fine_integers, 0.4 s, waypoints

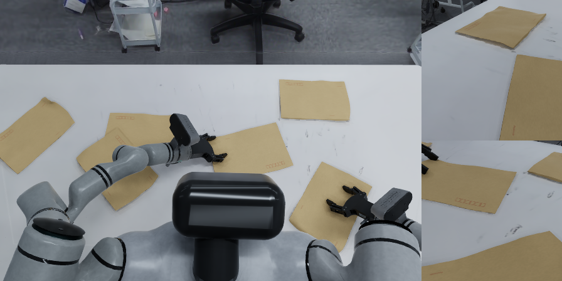R 233 -368 17, 60 46 -66, 61 -79 0, 64. L 389 -7 19, 39 -68 -62, -86 -50 1, 64. Camera -49 7 944, 45 1 -89, 1 -100 0
23309,-36782,1721,-24994,-8483,-11388,6420,38915,-675,1879,21607,-12351,10384,6420

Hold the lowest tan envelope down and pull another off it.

20361,-40822,1347,-25222,-8563,-11000,6420,39099,-799,4778,21537,-12414,10531,6420
